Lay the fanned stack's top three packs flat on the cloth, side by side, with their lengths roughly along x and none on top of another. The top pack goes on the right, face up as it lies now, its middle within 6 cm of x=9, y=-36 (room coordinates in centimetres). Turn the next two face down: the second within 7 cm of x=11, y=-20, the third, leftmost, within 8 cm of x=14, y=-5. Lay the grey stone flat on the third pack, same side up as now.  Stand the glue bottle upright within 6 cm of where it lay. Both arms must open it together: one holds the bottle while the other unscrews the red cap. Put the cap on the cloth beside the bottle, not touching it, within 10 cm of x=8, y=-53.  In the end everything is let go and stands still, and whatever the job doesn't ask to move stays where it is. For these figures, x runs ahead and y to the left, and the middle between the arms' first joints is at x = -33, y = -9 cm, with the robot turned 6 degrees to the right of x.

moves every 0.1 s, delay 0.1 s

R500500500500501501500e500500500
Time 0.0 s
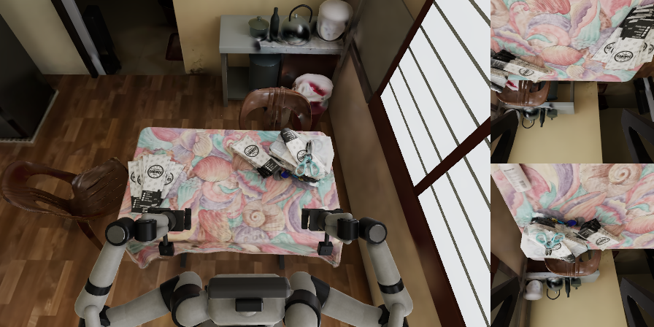C557 R566730349495583556400496497089e608728265 L445727348505581559400504504089e401727264

R500501501499502503500e500502499
R500501503499505507500e499503498
R500502505498507511500e499505497
R500501508498509514500e498507497
R502501511497512517500e498508497
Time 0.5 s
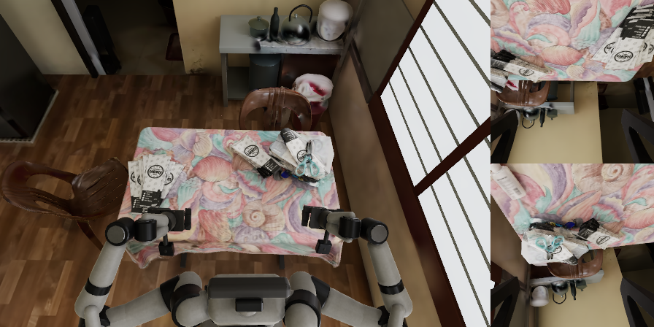C557 R566731351489584554402482507089e608730264 L445727348505581559400504504089e401727264

R504499513498514519500e497509496
R506500516498516522500e497511495
R508500519498518524500e496513495
R511499521498520526500e495514495
R515499523498521527500e495515495
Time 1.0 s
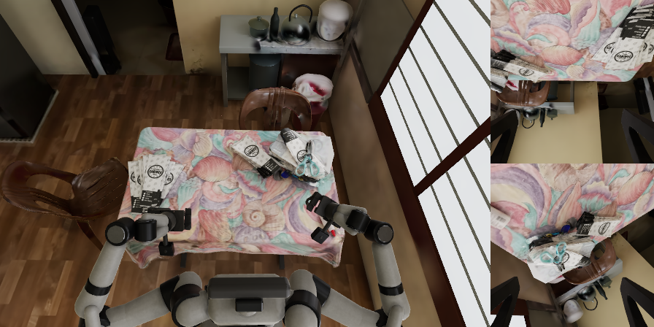C557 R569732360472580554423448537089e607736262 L445727348505581559400504504089e401727264

R519502525498523528500e494516496
R523503527499525528500e493518496
R528505527499526529500e492519496
R530509527499526529500e491519497
R535514526499527528500e490520498
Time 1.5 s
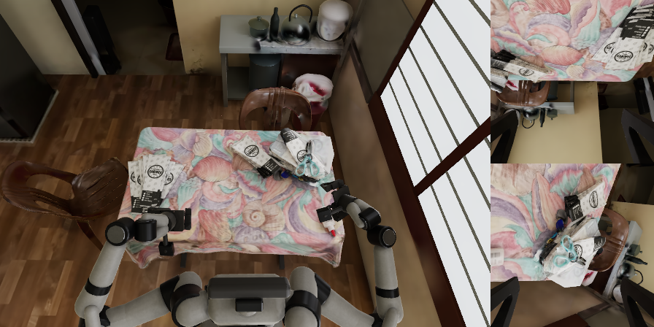C557 R581736373460566564479426564089e603744260 L445727348505581559400504504089e401727264

R537519523498528527500e489521499
R538524520497528526500e488521500
R536530518497528525500e488520501
R534535514496528524500e487520502
R530540510494527522500e486520503
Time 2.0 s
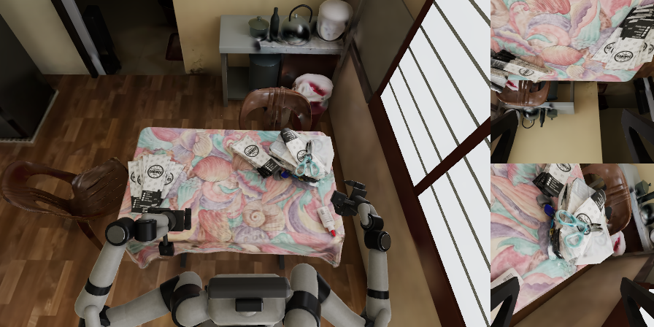C557 R599752383468556576546439564089e598753261 L445727348505581559400504504089e401727264

R525543506493526520500e486519504
R520544503492524518500e486518505
R514546500491523517500e486517505
R508545498491521515500e486516506
R503543495490519513500e486515506
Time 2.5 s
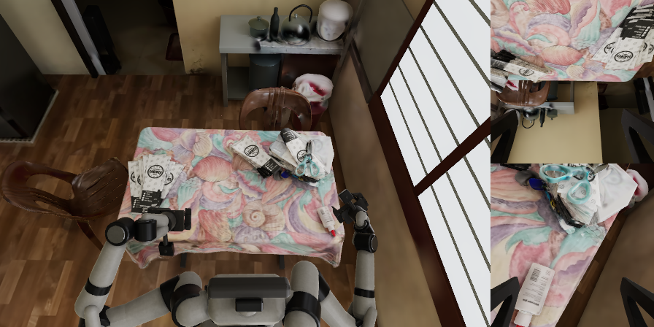C557 R608778383481562576585471545089e592762262 L445727348505581559400504504089e401727264

R499540493490517512500e487514506
R495536493491514510500e488512506
R493532493491512508500e489511506
R492528493492511507500e490509506
R492521494493509505500e491508506
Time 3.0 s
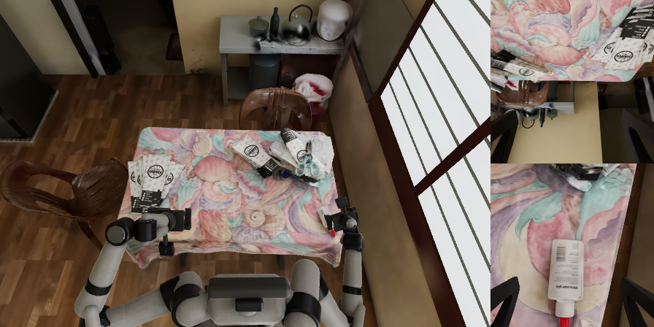C557 R605798378486573567596495526089e586767265 L445727348505581559400504504089e401727264

R492516495494506504500e493506505
R494510497496504503500e495504504
R499504499499503501500e497503502
Re498502501
hold
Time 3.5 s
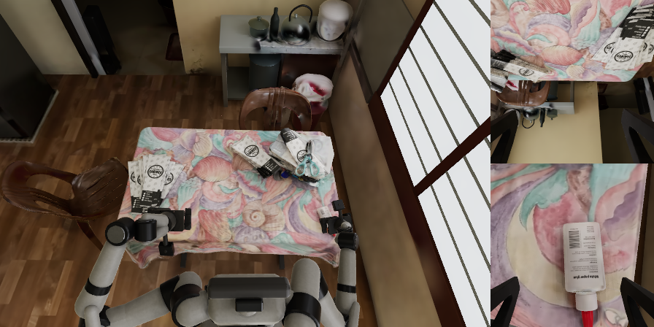C557 R602803376485577563598502521089e584769266 L445727348505581559400504504089e401727264

hold
hold
hold
R504513504497499498493
R508526507495497498493
R509520505496497498500
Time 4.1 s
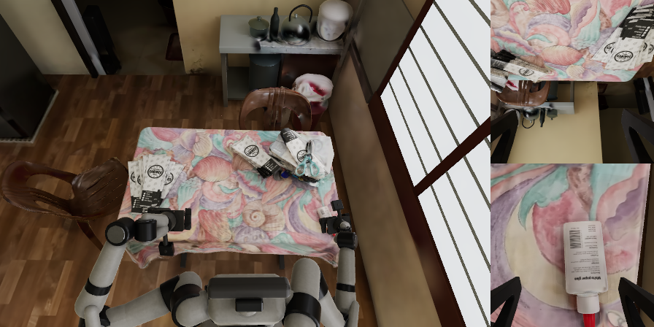C557 R601810377484579559597503522082e584769267 L445727348505581559400504504089e401727264

R509513506498497498500
R506513508499496498500
R506516506498497499500
R504512504
R502509505499498499500
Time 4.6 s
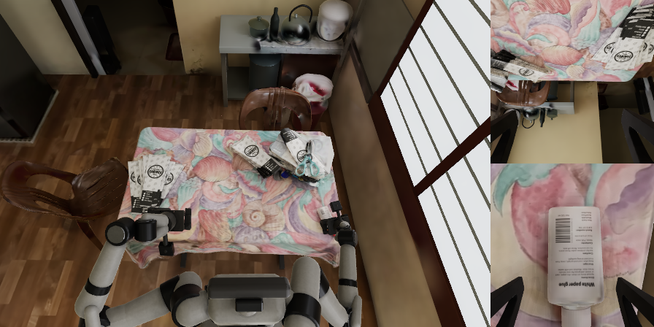C557 R605817379484582556597502525082e587768271 L445727348505581559400504504089e401727264

R501507505
R502505504
R502503504
R502503504
R501504504
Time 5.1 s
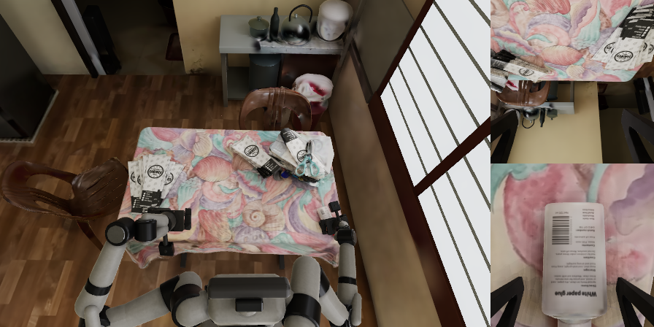C557 R604821380483582554596502527082e587768273 L445727348505581559400504504089e401727264

R502504504
R501504504
R502502503
R502500502501500499460
R502498502501500499460
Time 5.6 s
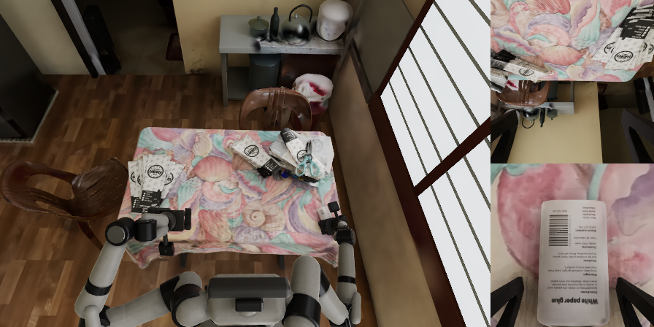C557 R605823380484582554596502527068e587768273 L445727348505581559400504504089e401727264

R501498502501500499474
R501498502501500499489
R502499502501500499489
R501499501501500500489
hold
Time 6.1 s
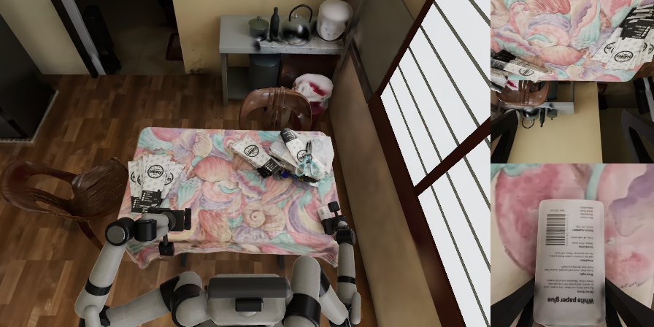C557 R605823381484582555596501526054e587768273 L445727348505581559400504504089e401727264

hold
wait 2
R500485501500498498490 L500505506501500496500
R499471502501496495490 L500511511503500491500
R500474502501497496490 L499510508502499493500
R500485504501494492490 L500508508503499493500
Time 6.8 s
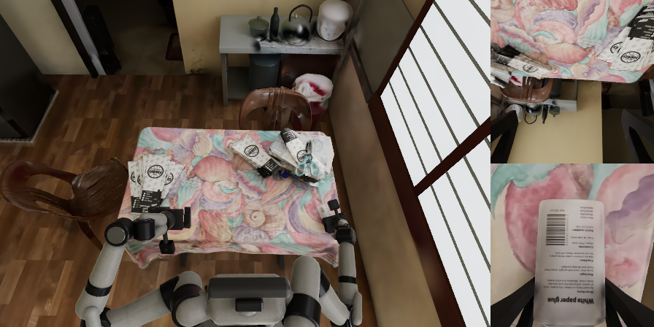C557 R605814383487581557595495529054e589766273 L445730350511579560401511504089e402730262

R499494504500491488490 L501510513504500491500
R498493506501488484490 L500514515504500489500e505522498
R500490508503488482490 L500512515504499489500e506523499
R501491507502488482490 L500508515506499489500
R500493506501488483490 L500509515505499488500
